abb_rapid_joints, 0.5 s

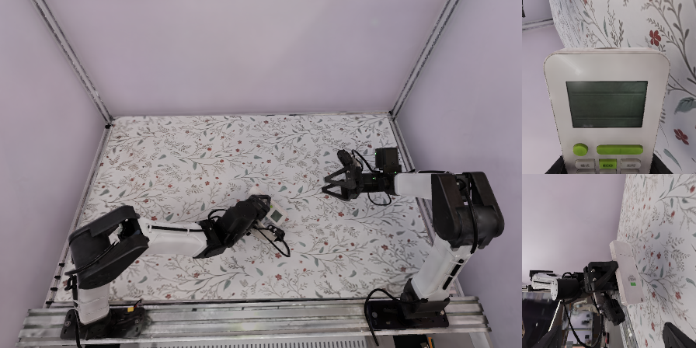R joints 2 109 53 0 -85 26, 337 -216 139, 2 100 -8, 15 -8 -98, 76. L joints -61 115 59 26 -22 90, 303 -24 86, 72 -52 -46, -24 44 -86, 54. Camera -116 -2 889, 55 -2 -83, -3 -100 1
T_ROB_R: MoveAbsJ [1.8,109.2,53.1,0.4,-84.7,25.9], vmax, fine, tool0;
T_ROB_R: g_MoveTo 75.8;
T_ROB_L: MoveAbsJ [-60.9,115.2,58.8,26.0,-22.1,89.6], vmax, fine, tool0;
T_ROB_L: g_MoveTo 54.5;

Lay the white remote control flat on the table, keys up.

T_ROB_R: MoveAbsJ [0.6,107.7,53.7,-12.5,-89.4,25.5], vmax, fine, tool0;
T_ROB_R: g_MoveTo 76.3;
T_ROB_L: MoveAbsJ [-58.5,119.9,91.1,-47.9,-3.9,90.9], vmax, fine, tool0;
T_ROB_L: g_MoveTo 13.9;
